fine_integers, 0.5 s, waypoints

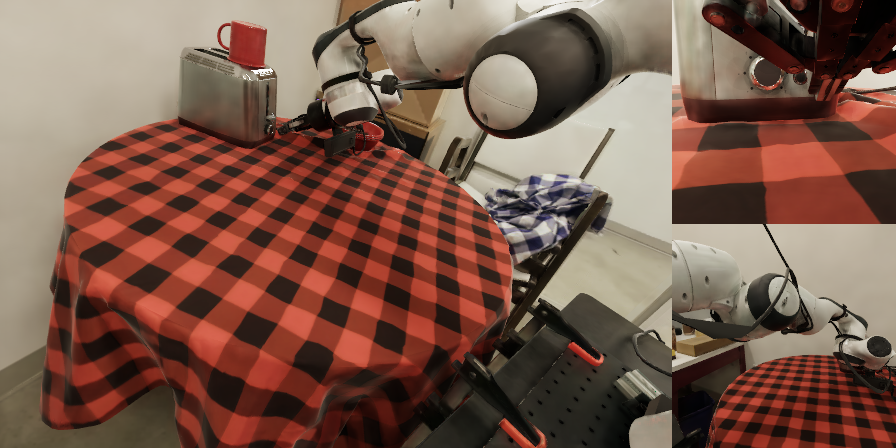R 913 -63 39, 74 32 -59, 40 -92 -1, 0. Camera 168 407 345, 59 -60 -54, -59 -77 22
91262,-6342,3941,-25914,-5310,-13119,8

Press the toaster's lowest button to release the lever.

91305,-6144,3966,-25825,-5397,-13230,21
